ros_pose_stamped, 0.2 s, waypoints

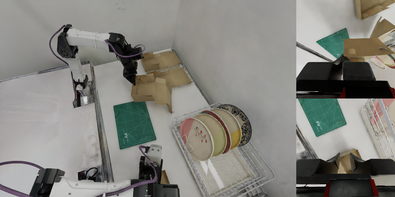R 286 -312 157, 30 61 -73, 90 -44 0, 35. L 331 142 191, 22 -9 -97, 91 -35 24, 2. Camera 253 -375 825, 16 51 -84, 95 -30 0
right_pose: {position: {x: 0.2856, y: -0.3121, z: 0.1566}, orientation: {x: -0.788, y: -0.494, z: -0.312, w: 0.193}}
right_gripper: {position: 0.0354}
left_pose: {position: {x: 0.3315, y: 0.1419, z: 0.1913}, orientation: {x: 0.818, y: 0.562, z: 0.067, w: 0.100}}
left_gripper: {position: 0.0018}

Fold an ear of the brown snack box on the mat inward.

right_pose: {position: {x: 0.2855, y: -0.3121, z: 0.1573}, orientation: {x: -0.786, y: -0.498, z: -0.311, w: 0.191}}
right_gripper: {position: 0.0362}
left_pose: {position: {x: 0.3047, y: 0.1596, z: 0.1874}, orientation: {x: 0.836, y: 0.533, z: 0.068, w: 0.107}}
left_gripper: {position: 0.0008}
